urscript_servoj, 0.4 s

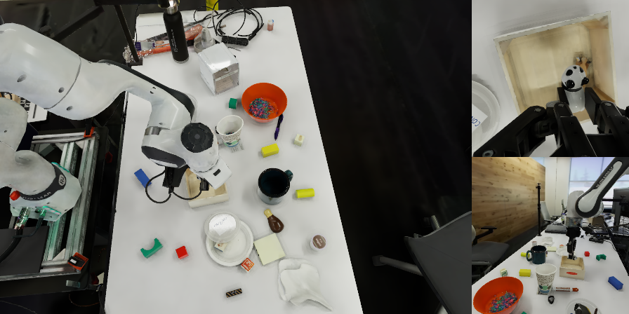R joints -9 13 6 -136 15 147 -9, 498 -1 99, -2 16 -99, 10 98 16, 24. Camera 565 -399 999, 3 45 -89, 100 -8 -1
servoj([-0.1589, 0.2284, 0.1087, -2.3758, 0.2627, 2.5620, -0.1580])
rq_move(184)

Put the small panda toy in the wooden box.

servoj([-0.1665, 0.2708, 0.1399, -2.4439, 0.3305, 2.6884, -0.1850])
rq_move(255)
